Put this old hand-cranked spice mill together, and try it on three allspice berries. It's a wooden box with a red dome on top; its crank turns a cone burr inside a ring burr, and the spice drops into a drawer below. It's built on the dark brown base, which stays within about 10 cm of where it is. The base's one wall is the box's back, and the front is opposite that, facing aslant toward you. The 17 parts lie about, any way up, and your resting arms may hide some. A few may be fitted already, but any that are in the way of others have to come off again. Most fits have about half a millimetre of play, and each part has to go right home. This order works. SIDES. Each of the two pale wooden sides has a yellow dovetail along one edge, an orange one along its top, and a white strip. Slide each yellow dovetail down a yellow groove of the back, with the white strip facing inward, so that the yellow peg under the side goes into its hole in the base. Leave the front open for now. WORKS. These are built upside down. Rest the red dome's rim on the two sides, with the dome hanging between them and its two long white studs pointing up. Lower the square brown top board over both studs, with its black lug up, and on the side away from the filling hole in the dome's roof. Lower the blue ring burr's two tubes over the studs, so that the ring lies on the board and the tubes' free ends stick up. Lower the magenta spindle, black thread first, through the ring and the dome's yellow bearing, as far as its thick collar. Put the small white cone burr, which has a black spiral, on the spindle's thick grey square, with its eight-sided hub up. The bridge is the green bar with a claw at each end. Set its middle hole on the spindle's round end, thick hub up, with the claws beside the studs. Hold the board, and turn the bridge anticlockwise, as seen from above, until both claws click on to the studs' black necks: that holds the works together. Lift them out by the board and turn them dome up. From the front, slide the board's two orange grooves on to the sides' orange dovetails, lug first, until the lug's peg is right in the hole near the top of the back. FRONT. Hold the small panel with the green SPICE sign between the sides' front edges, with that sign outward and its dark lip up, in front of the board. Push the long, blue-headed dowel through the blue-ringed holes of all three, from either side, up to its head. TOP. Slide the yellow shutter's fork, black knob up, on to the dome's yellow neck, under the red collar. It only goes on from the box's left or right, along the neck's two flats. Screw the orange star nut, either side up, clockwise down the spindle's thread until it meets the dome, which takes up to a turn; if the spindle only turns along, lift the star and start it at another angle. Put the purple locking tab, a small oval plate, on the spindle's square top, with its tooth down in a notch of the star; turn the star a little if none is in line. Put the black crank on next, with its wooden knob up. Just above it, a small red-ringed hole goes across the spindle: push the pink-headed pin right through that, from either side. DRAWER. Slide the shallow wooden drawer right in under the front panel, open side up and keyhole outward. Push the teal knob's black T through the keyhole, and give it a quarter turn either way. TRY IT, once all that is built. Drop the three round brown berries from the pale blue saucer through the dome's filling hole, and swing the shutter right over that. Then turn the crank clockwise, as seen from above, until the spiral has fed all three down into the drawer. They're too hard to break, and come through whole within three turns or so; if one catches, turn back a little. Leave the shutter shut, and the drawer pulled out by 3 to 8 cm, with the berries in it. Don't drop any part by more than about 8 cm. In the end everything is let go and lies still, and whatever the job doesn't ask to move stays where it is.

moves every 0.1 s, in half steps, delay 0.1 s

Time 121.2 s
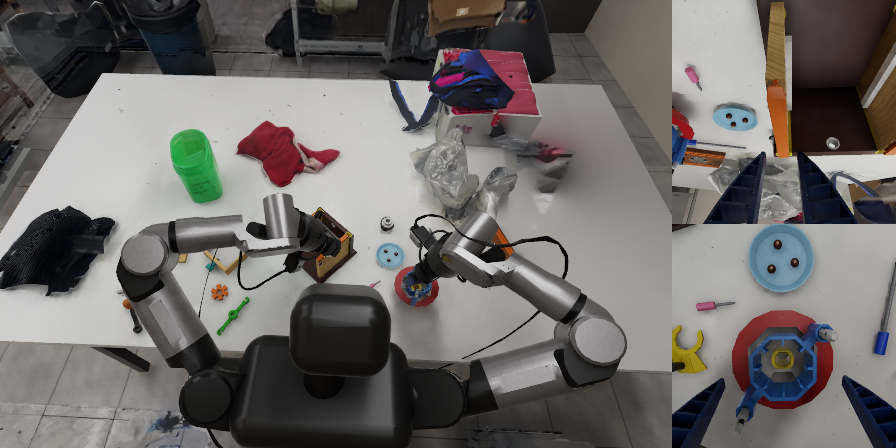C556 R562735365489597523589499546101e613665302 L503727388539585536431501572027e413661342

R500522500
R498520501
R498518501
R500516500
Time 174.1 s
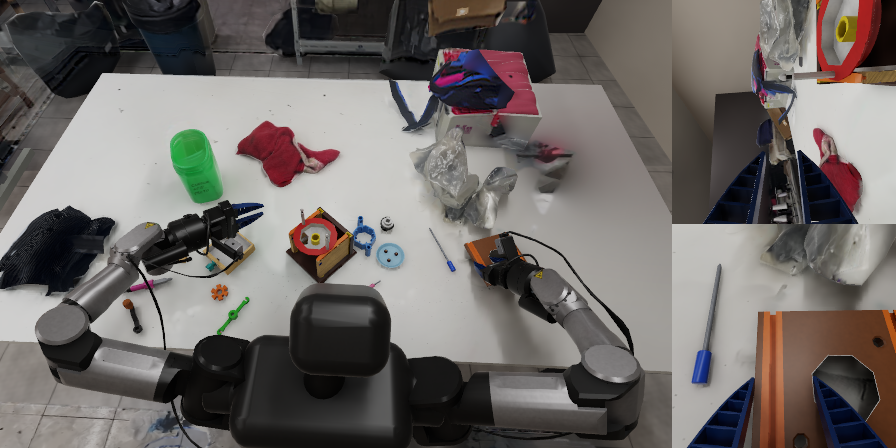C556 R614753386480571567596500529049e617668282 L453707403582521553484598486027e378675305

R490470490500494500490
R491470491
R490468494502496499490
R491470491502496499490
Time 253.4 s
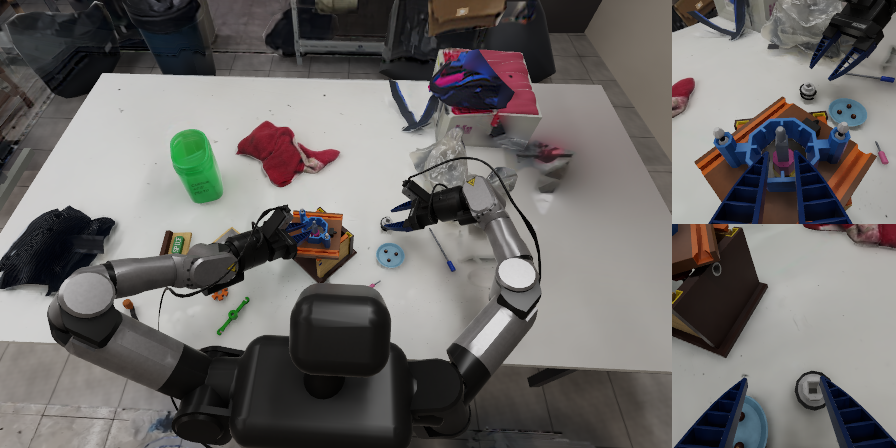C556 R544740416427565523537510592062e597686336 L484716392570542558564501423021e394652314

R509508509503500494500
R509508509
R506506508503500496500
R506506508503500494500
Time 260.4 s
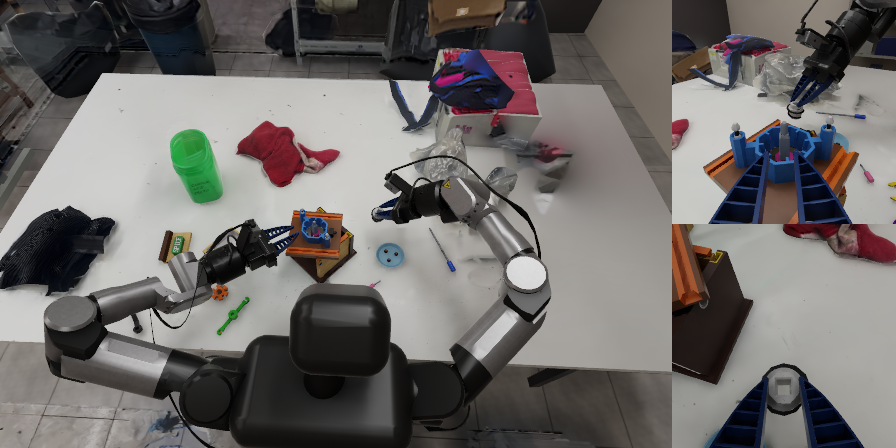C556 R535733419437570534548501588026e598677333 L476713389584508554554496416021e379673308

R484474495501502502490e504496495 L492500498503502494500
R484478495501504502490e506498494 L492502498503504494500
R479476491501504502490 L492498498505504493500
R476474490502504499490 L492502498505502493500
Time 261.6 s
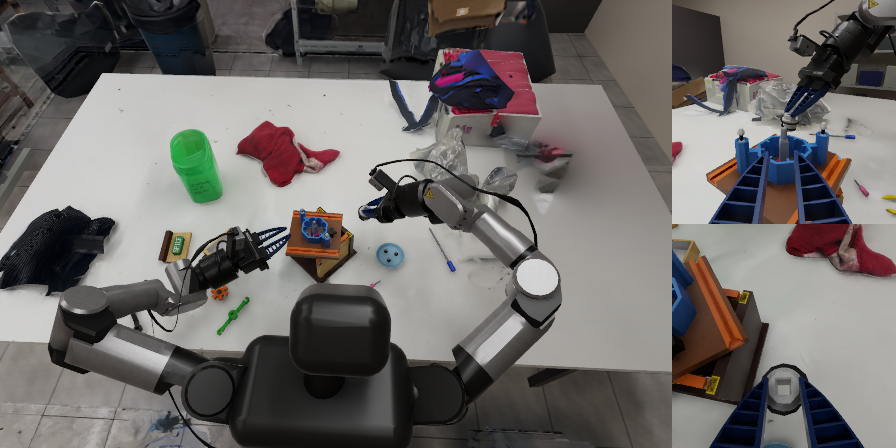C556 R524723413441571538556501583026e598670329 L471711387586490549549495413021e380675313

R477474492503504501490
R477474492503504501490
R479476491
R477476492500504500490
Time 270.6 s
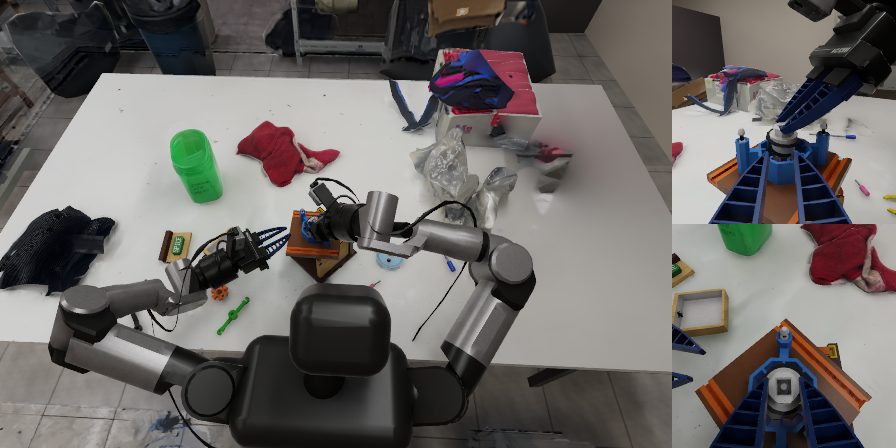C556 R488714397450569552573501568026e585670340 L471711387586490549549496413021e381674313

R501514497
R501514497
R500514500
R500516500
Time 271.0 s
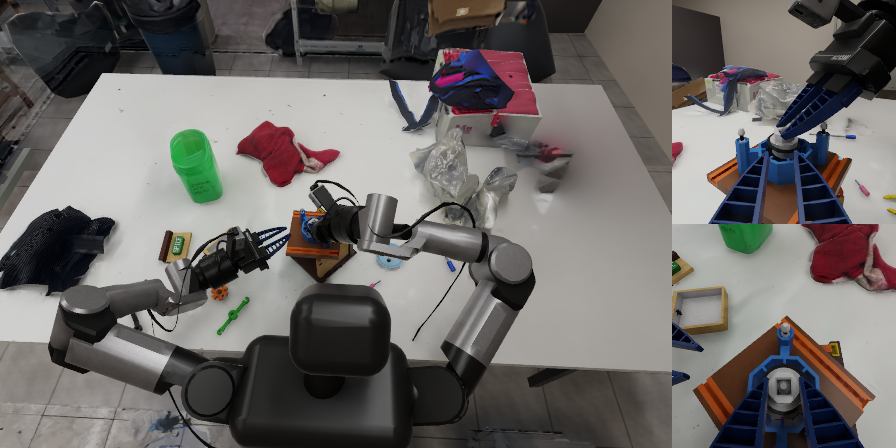C556 R488715397450569552573501568026e585670340 L471711387586490549549496413021e381674313

R500514500
R502512499
R500506500
R499506498
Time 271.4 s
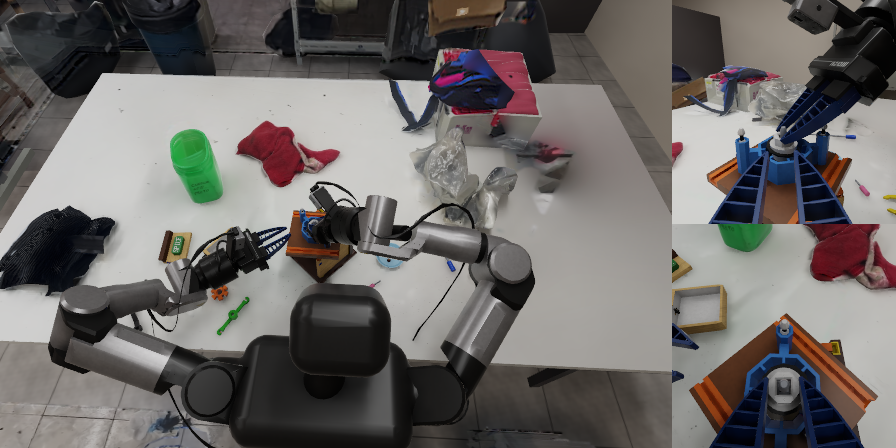C556 R488717397450569552573501568026e585671340 L471711387586490549549496413021e381674313

R500504500
R500504500
hold
hold
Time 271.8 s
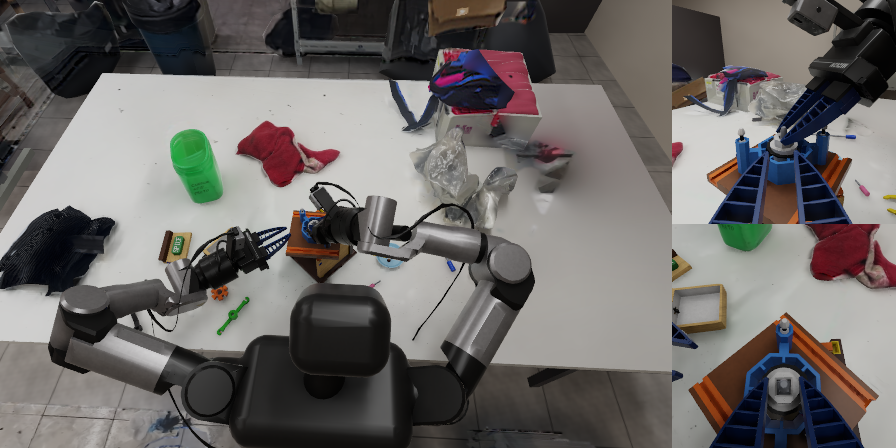C556 R488717397450569552573501568026e585671340 L471711387586490549549496413021e381674313

hold
hold
R500500500500500500514
R500500500500500500510
R500500500500500500508
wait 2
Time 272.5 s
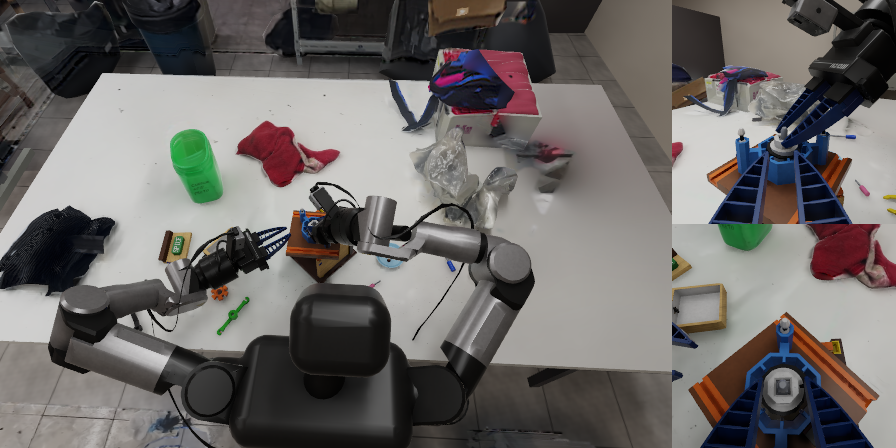C556 R488717397450569552573501568035e585671340 L471711387586490549549496413021e380674313

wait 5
R506494494 L490500507501496506517
R513486491 L482498517503492510517
R518480491499502503500 L478492518505490509510
R516478492 L480494517505492509500
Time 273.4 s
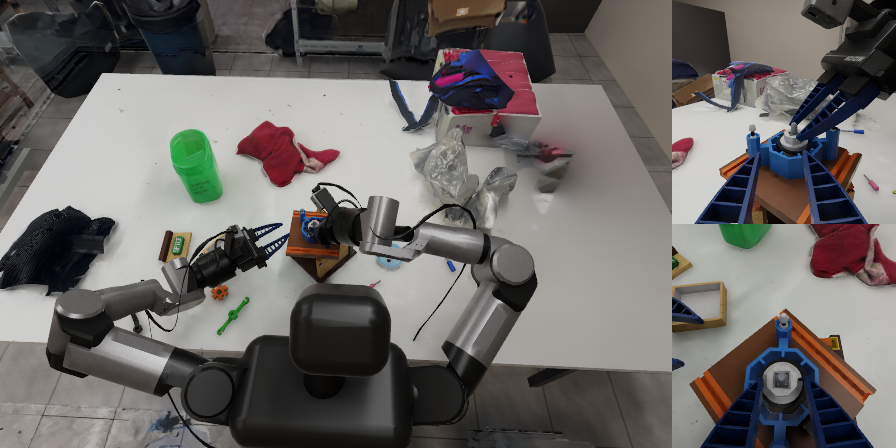C556 R489717396450570552573501568035e587671339 L469712389585494553553499415036e380675311

R516478492 L481492519506492508500
R512482493499500503500 L483492516506494506500
R514484497499502507500 L482494517504492507500
R520488499498504510500 L479494520506490511500
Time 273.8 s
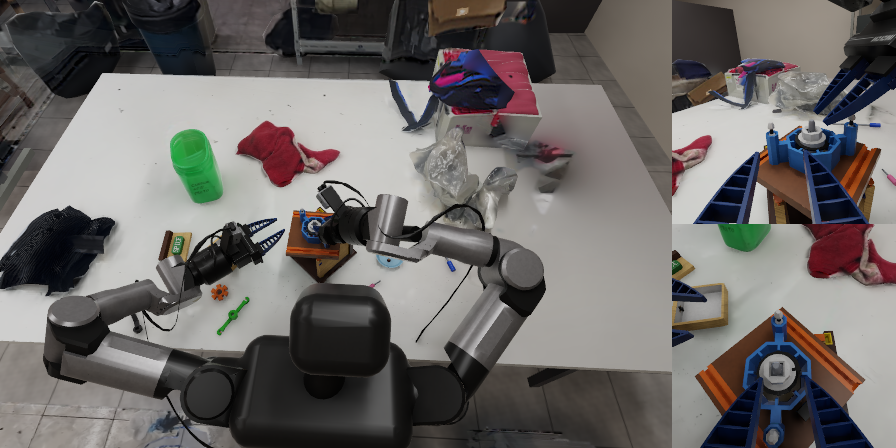C556 R492713394449569552573503568035e590670337 L465711393582497557557504418037e379675307

R524490499498504508500 L479492520506490511500
R522490499498504508500 L479492520505492509500
R522488499497504511500 L479492520505492509500
R519492501498502508500 L482494517504492507500
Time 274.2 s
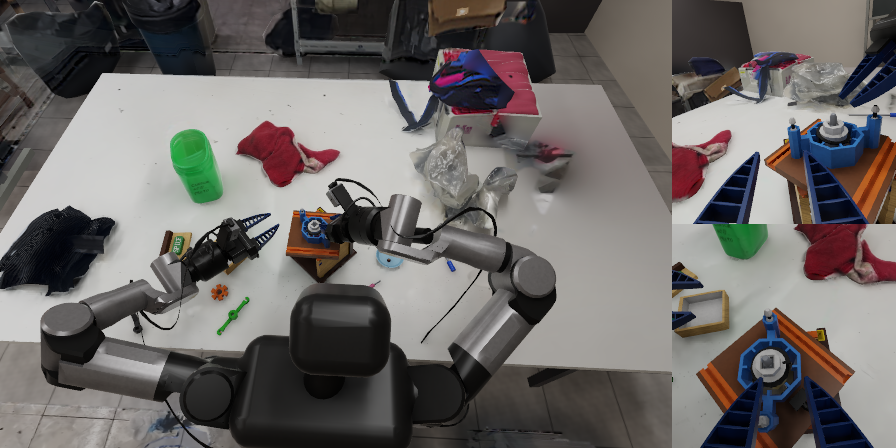C556 R496711394446567552575509566035e595670333 L461711397578501562562511422037e378675304

R518494504498504508500 L483492516506492508500
R518496504495504512500 L481492519505492509500
R522496502496504514500e526520481 L479492520505492509500
R522498504496506514500 L477492521505490509500
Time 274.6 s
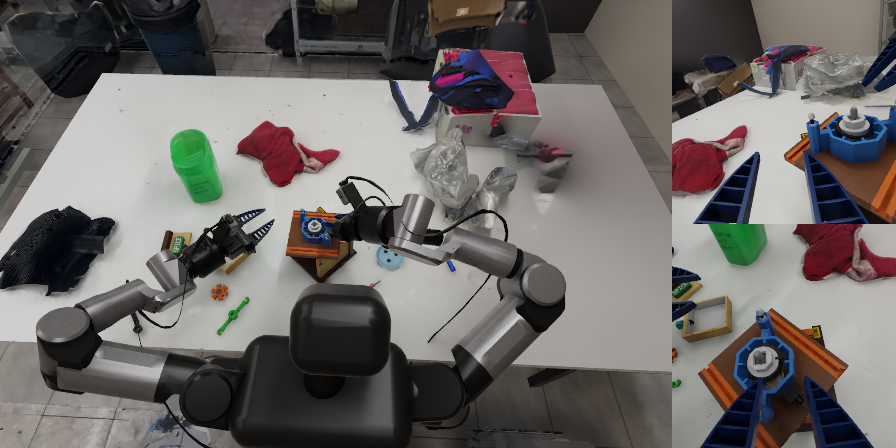C556 R500711395443564551575516564035e599672330 L457710400575504566565517426037e377675303

R522498504496506514500 L477494521505490509500
R518498504496504509500 L483492516504492507500
R517500502496504509500 L482494517505492509500
R514498501495504512500 L478492518505492509500
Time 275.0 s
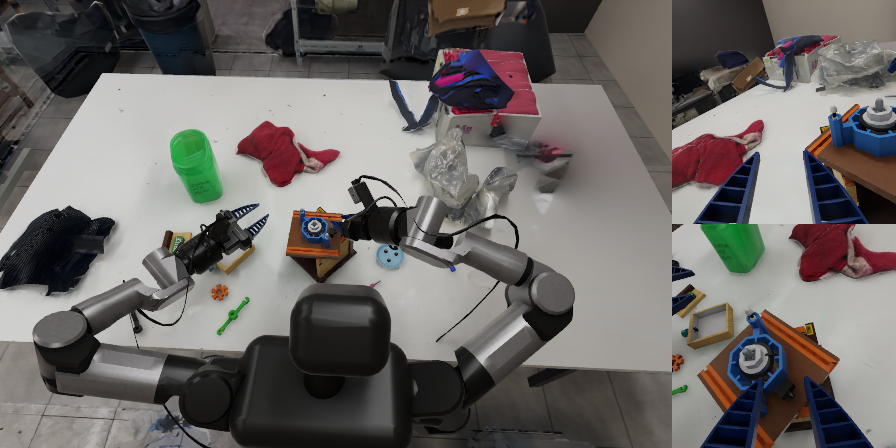C556 R504711395439561551576524561035e603675326 L453710404570507571568524431037e377676301

R519500501495504512500 L479492520505492509500
R516500501496504514500 L477492521505490509500
R518502500496504514500 L477492521505490509500
R515502499496504509500 L482494517506492506500
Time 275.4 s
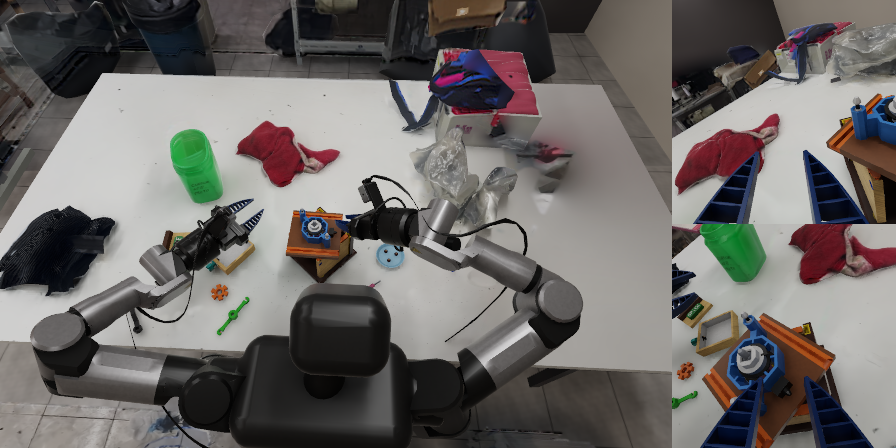C556 R507711396435557551574533558035e607676322 L448709408565510576571530436037e377676301

R513502500496504509500 L482494517504492507500
R512500498493504513500 L479498516503492510500
R517504498492504515500 L476498519504492512500
R518504500494504514500 L475496520503490510500
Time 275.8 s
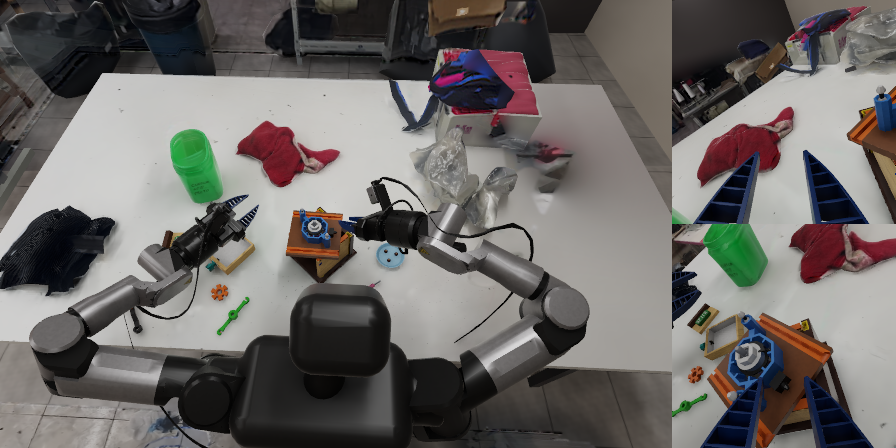C556 R509711395432553550573541555035e609678319 L444709411560512580572537441037e376676300

R516504501495504512500 L480496517502492508500
R512504496493504513500 L488508507498496508500
R512504493492504515500 L487520500494498510500
R515508494492504515500 L486522496492498511500
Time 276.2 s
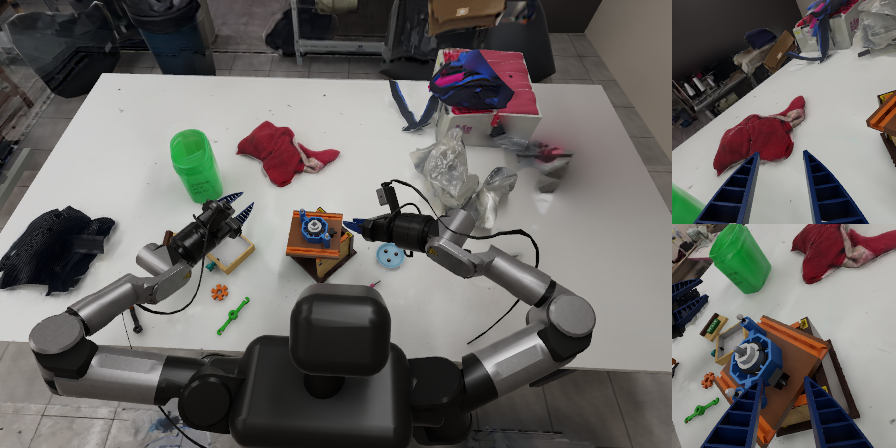C556 R512712395428548550569550551035e612679315 L441711414555516582572542444037e376676300

R516508496490504515500 L486522496493498513500
R510506497494504510500 L494512497497498506500
R509502500498504508500 L499512494495500503500
R506502494496502509500 L499520489491502505500
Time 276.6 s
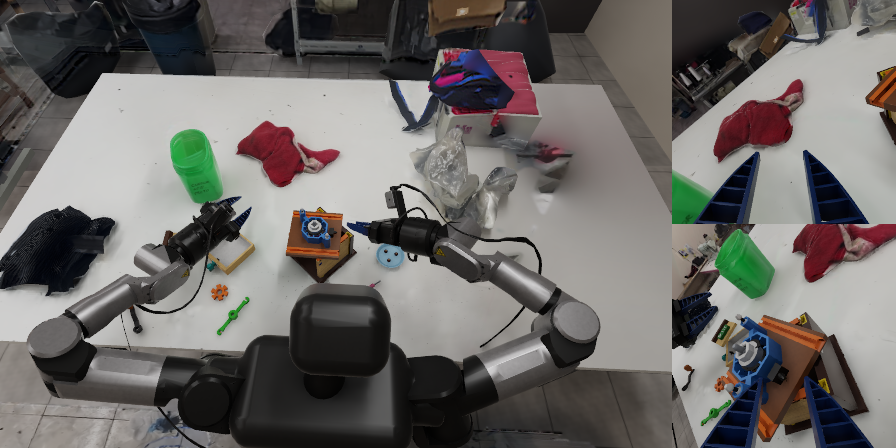C556 R514714394425544549566559547035e614681312 L438715413553524582569544443037e376676299

R507504496494502510500 L498526488490502507500
R507504496494502510500 L500526487491504505500
R509504495494502510500 L500526487489504506500
R510504497494502510500 L500526487489504506500
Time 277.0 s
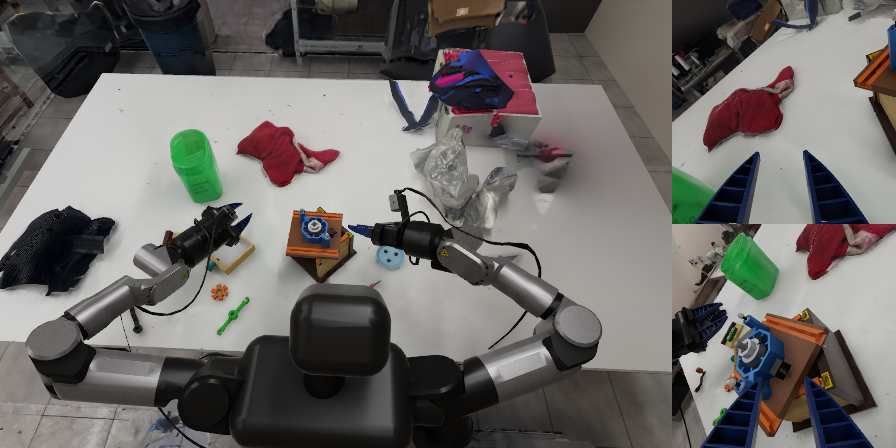C556 R515715393422541548561565544035e615682310 L438720411552531579567543439037e376677298

R508504498495502507500 L499516489493504504500
R506504499495502507500 L499520489493504504500
R505502497496502509500 L499522489490504503500
R507504496494502510500 L498526488488502504500
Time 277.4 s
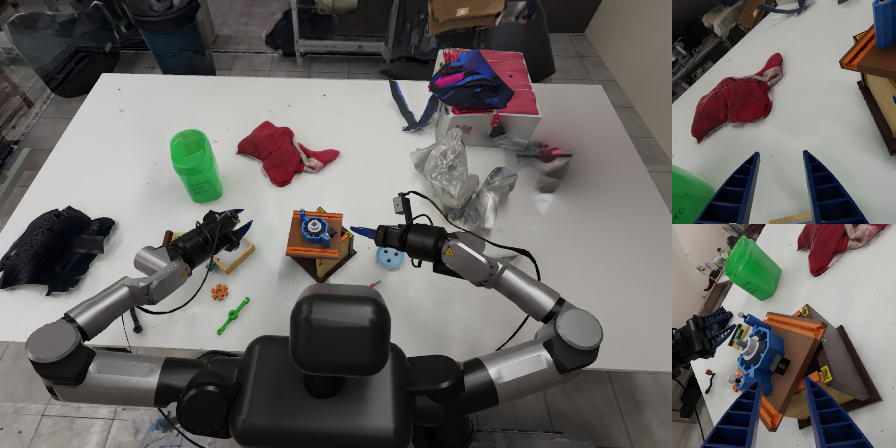C556 R516716392420538547558570541035e616684308 L438725409552539576564542435037e376678298

R507504496494502510500 L496524488491502505500
R507504496494502510500 L496526488492502506500
R506504494492502511500 L498526488489502506500
R505504497495502507500e503522494 L497520490492502506500
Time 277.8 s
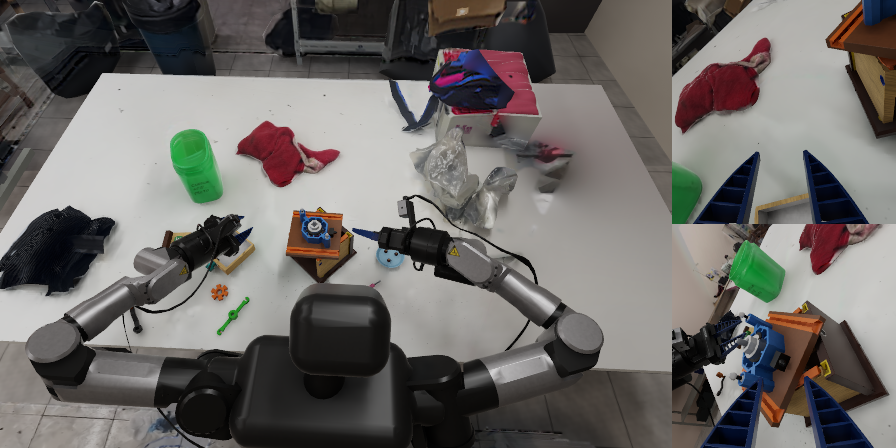C556 R517717391418534546553576538035e617687306 L437731406552546572561539431037e375678298

R504504498495500507500e503524494 L498518492492502506500
R502504495492500511500 L498522488492504506500
R503506494493502513500 L497524486490504507500
R505506493492502511500 L497526486489502506500
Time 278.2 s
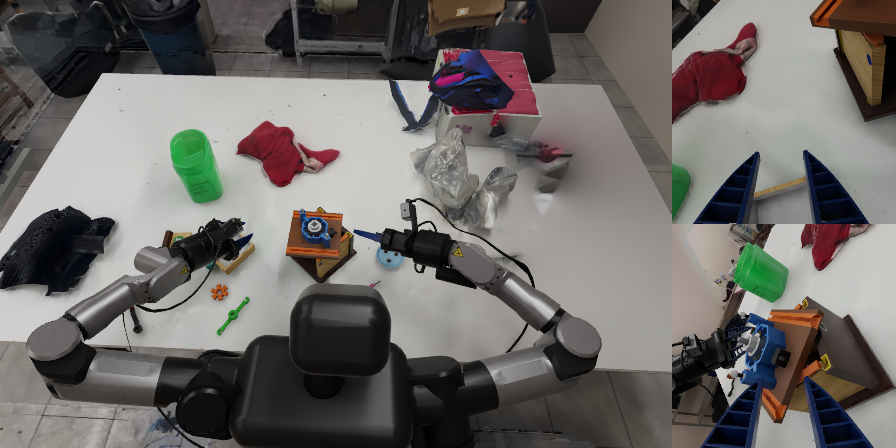C556 R517718390417532545549580534035e617691305 L437735404551551569558538428037e376678299

R505506493492500511500 L497524486490504507500
R502504495494500510500 L498522488490504507500
R501508493491500514500 L496518484490508507500
R501508488490500515500 L497516477490512507500
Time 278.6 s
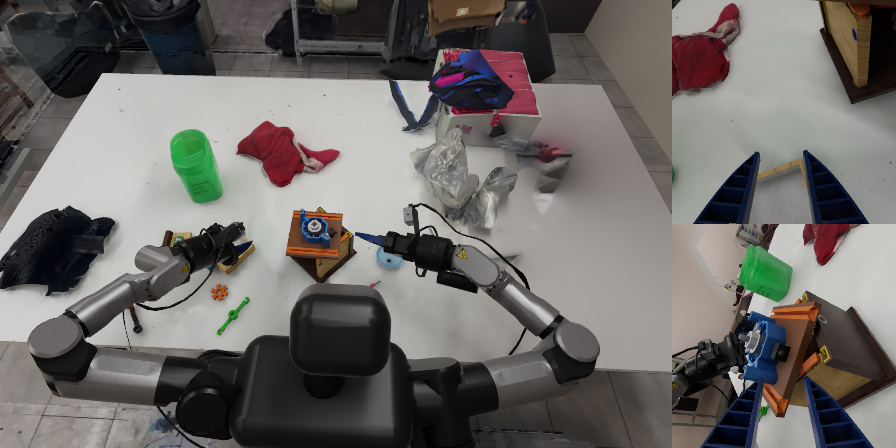C556 R518720388414527544542586530035e618695303 L437740401550560562553535423037e376677300

R502510490488500516500 L494514476490510507500
R502510490490500515500 L494512476490510507500
R496510488489500517500 L494506476492514506500
R493510486489500517500 L493502474494516506500
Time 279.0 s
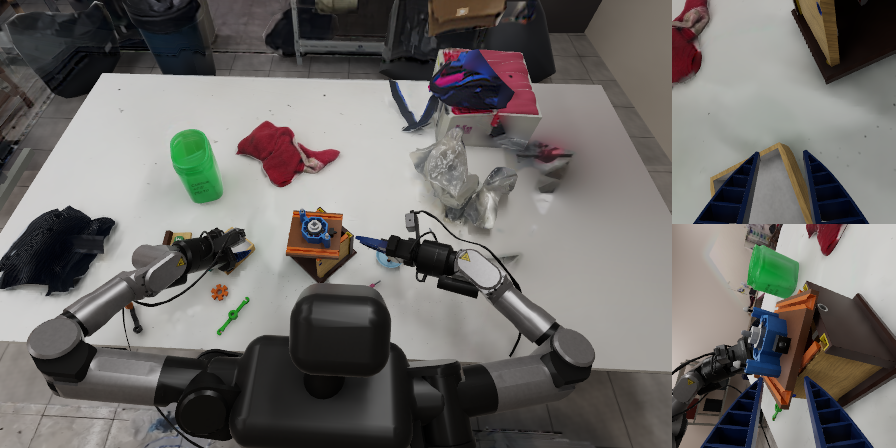C556 R518722386412521542532592523035e618701302 L436744395552567553544532416037e376677299

R493512486488498516500 L493502474494516506500
R495510487490498515500 L494502476494514506500
R492508489490498515500 L494502476494514506500
R487510484488498516500 L495502473494516506500
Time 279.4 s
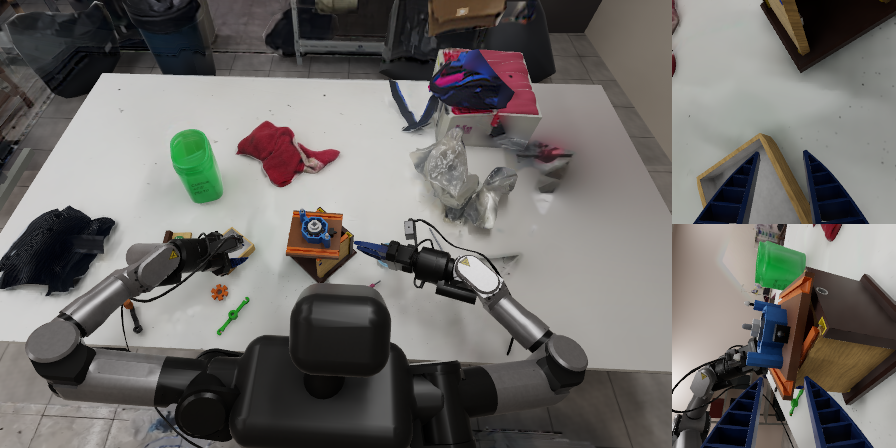C556 R516724383409514540522596516035e617708300 L435745390554572544532530410037e376678299

R484512483488498516500 L495502473494516506500
R484514483488498516500 L493502474494516506500
R483512484490496515500 L494500476494516506500
R480512483490496515500 L495500478496514505500
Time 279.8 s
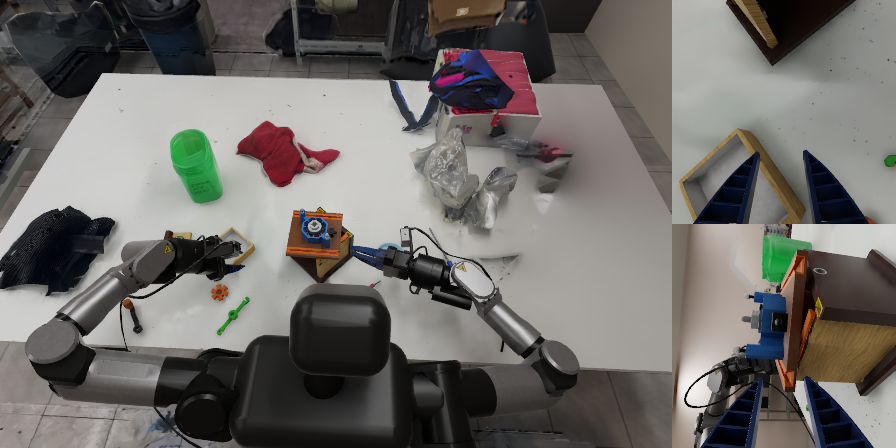C556 R513727380407507537511599508035e615714299 L433746384556576533520527406037e376678299

R480512483489498513500 L497502477496514505500
R479512482489496513500 L496502475495516503500
R484508486490496512500 L495502482495512503500
R492504493494498506500 L494504480495512503500
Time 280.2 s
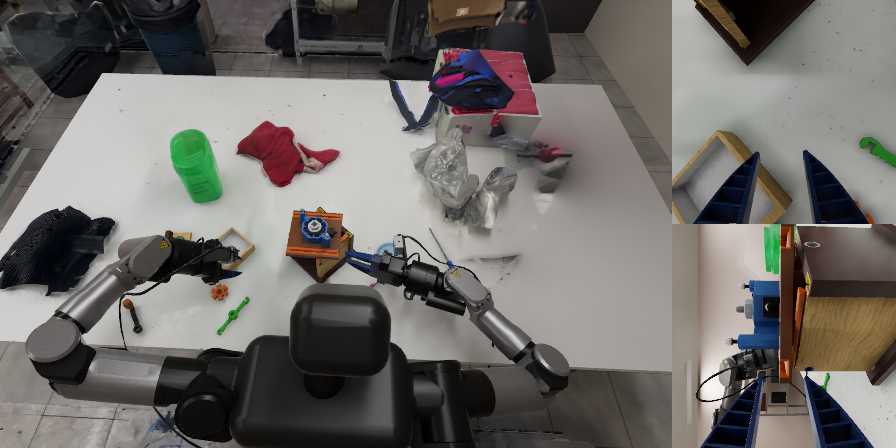C556 R509729377406501535502600501035e613720298 L432746379556579525509524403037e376677300

L495504473495516503500
L494504472493518504500
L495502473493518504500
L495502473495516503500
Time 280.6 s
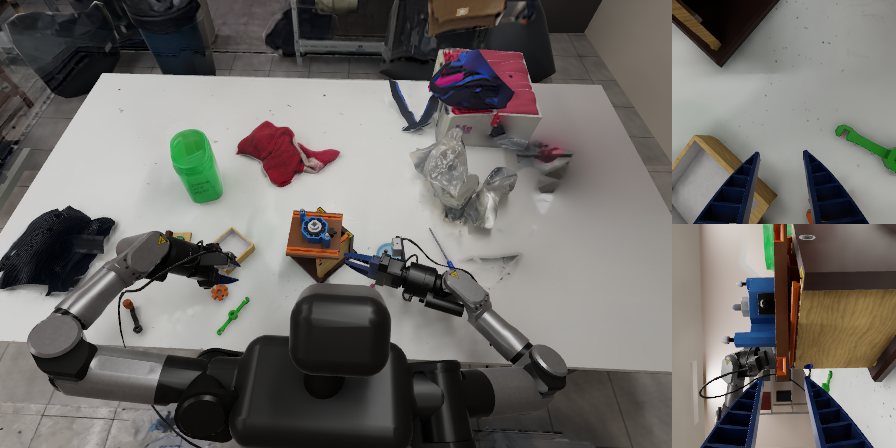C556 R508730376406501534501600499035e613721298 L431747374557581514497520402037e377676301

L494504472495516503500
L493504470492518502500
L494504472492518502500
L494506472494518501500
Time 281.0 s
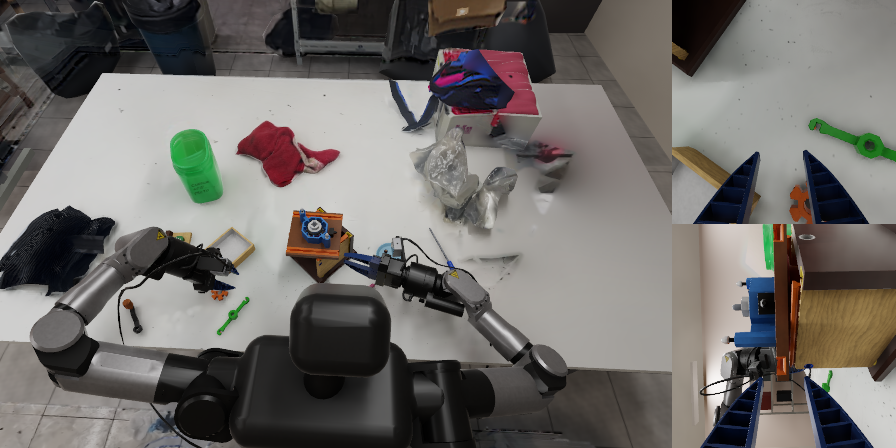C556 R508729376406501534501600499035e613721298 L430747368557582505485516402037e377674303

L493506470494518501500
L494506472492516502500
L495504473492516502500
L496502484496510500500
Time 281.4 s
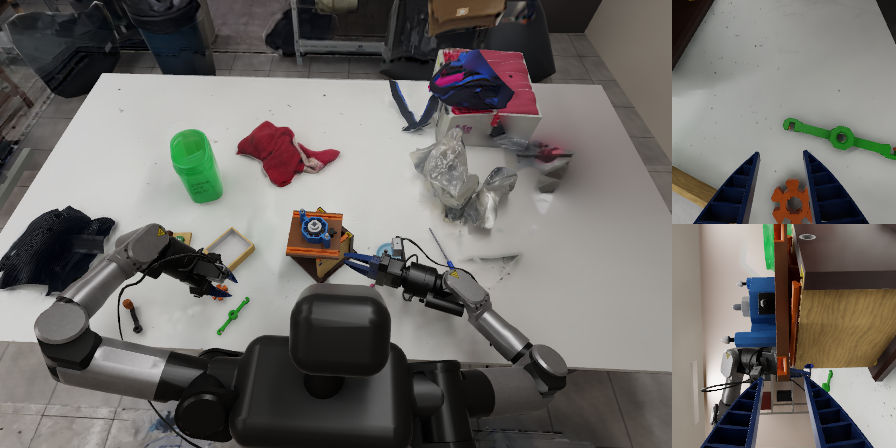C556 R508729376406501534501600499035e613721298 L429749363556583494472512405037e379673305

L494502485496508500500
L494504480496512500500
L496504480496512500500
L497504481494510501500
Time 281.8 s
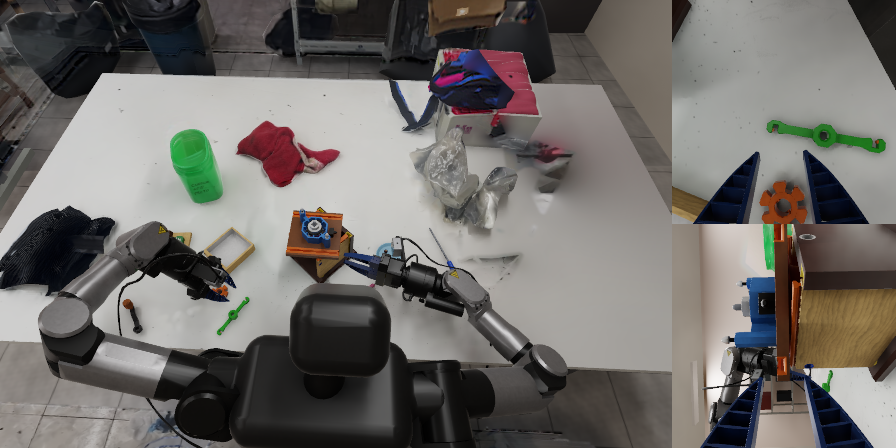C556 R508729376406501534501600499035e613721298 L428749359554583486463508407037e380671307

L498502483494510501500
L496502484496508500500e501504506
L496502488497506499500e498506501
L497502490497506499500
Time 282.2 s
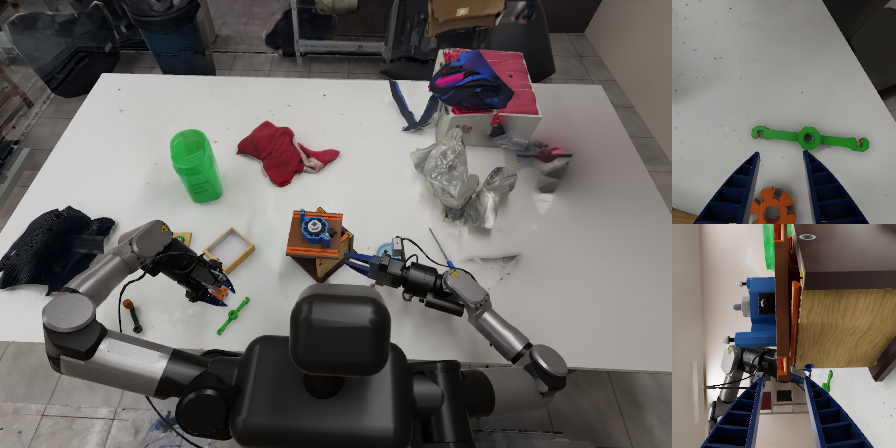C556 R508729376406501534501600499035e613721298 L428750355553582480457505410037e380670309

L497502490497508499500
L499500489497506499500
L497500490497506499500
L497500490497506499500
